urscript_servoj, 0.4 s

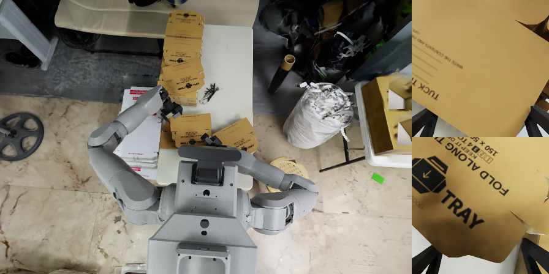R joints -18 -44 67 116 -46 -42 -20, 378 12 93, 41 47 -78, 78 -63 3, 81. L joints 50 46 -74 -75 0 -25 81, 530 223 98, -37 -32 -87, -67 74 1, 85. Camera -5 6 1470, 30 1 -95, 8 -100 1
servoj([-0.3088, -0.7627, 1.1777, 2.0268, -0.8054, -0.7299, -0.3549]) # right
rq_move(27) # right
servoj([0.8650, 0.8025, -1.2891, -1.3164, 0.0061, -0.4328, 1.4056]) # left
rq_move(15) # left

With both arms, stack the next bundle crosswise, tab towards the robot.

servoj([-0.2614, -0.5720, 1.1580, 1.9586, -0.7800, -0.6321, -0.5046]) # right
rq_move(37) # right
servoj([0.8579, 0.7619, -1.2995, -1.2237, 0.0135, -0.6417, 1.4127]) # left
rq_move(31) # left
